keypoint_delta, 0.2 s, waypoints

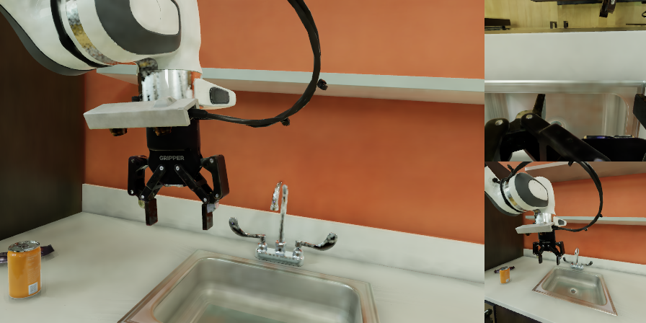R -80 169 449, 11 99 -4, -94 12 31, 84. Camera 402, 1 15 99, 100 -7 0

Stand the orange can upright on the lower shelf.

R490503515
